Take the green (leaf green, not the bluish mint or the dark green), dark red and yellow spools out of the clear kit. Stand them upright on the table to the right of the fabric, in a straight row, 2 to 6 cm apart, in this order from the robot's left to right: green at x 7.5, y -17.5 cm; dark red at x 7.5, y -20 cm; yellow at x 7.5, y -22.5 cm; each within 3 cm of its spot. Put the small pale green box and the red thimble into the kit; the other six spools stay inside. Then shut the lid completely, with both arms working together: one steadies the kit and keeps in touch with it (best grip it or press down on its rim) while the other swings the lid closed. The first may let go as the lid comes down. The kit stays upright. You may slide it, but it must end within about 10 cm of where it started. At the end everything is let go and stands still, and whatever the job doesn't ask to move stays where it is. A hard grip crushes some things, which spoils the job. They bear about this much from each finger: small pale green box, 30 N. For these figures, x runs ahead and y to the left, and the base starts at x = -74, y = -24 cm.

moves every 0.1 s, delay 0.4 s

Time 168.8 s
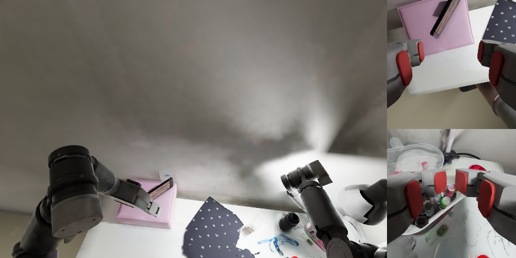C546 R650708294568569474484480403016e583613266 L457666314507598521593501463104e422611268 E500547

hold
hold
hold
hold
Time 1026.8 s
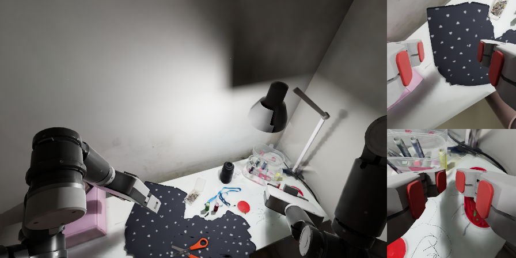C546 R593678337532571562588502453022e588559299 L459658313507598521593501464105e428608272 E500547

hold
hold
hold
hold
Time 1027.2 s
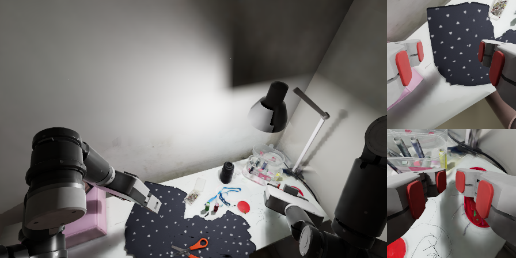C546 R593678337532571562588502453022e588559299 L459658313507598521593501464105e428608272 E500547

hold
hold
hold
hold
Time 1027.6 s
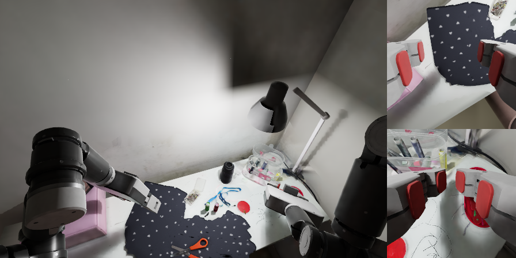C546 R593678337532571562588502453022e588559299 L459658313507598521593501464104e428608272 E500547

hold
hold
hold
hold
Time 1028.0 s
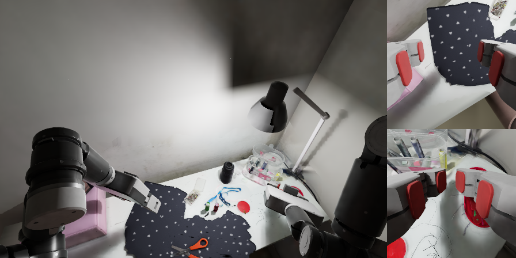C546 R593678337532571562588502453022e588559299 L459658313507598521593501464105e428608272 E500547

hold
hold
hold
hold
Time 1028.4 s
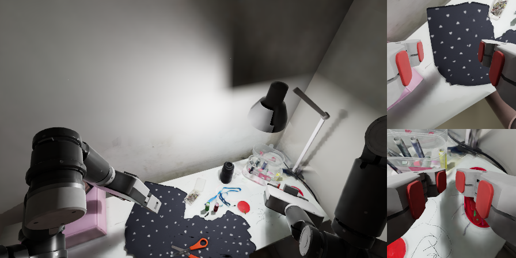C546 R593678337532571562588502453022e588559299 L459658313507598521593501464105e428608272 E500547

hold
hold
hold
hold
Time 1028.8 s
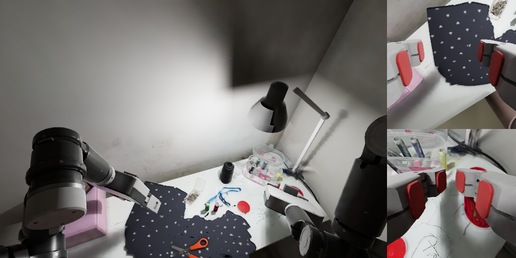C546 R593678337532571562588502453022e588559299 L459658313507598521593501464104e428608272 E500547

hold
hold
hold
hold
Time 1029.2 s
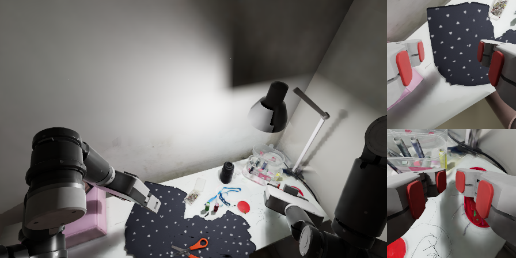C546 R593678337532571562588502453022e588559299 L459658313507598521593501464105e428608272 E500547

hold
hold
hold
hold
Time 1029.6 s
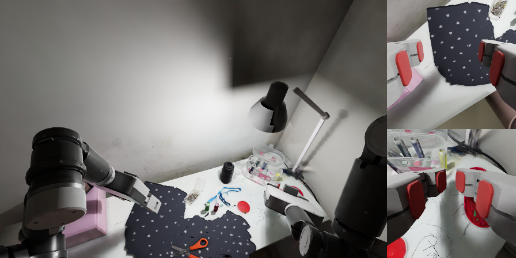C546 R593678337532571562588502453022e588559299 L459658313507598521593501464105e428608272 E500547

hold
hold
hold
hold
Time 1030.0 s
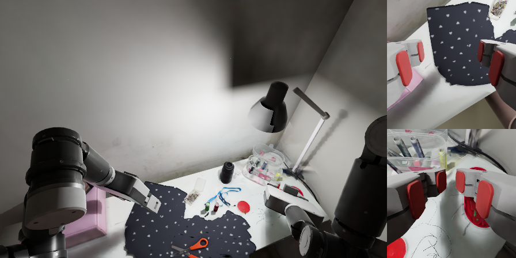C546 R593678337532571562588502453022e588559299 L459658313507598521593501464104e428608272 E500547

hold
hold
hold
hold
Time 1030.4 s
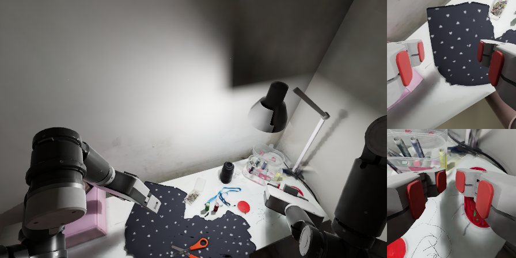C546 R593678337532571562588502453022e588559299 L459658313507598521593501464105e428608272 E500547

hold
hold
hold
hold
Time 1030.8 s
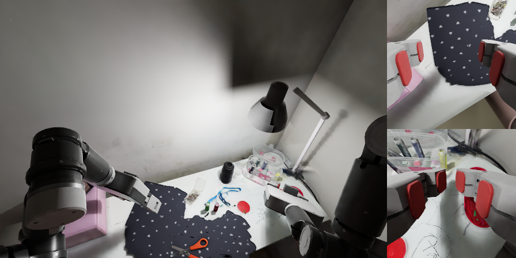C546 R593678337532571562588502453022e588559299 L459658313507598521593501464105e428608272 E500547

hold
hold
hold
hold
